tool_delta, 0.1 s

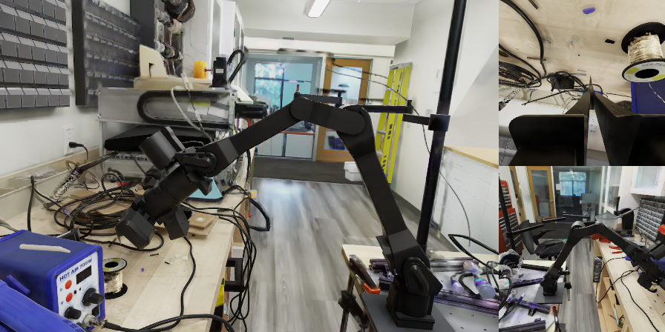R -238 283 632, -73 67 10, 0 16 -99, 4. Camera 381, 1 21 98, 100 -6 0

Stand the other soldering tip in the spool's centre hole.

R496547480488488510496
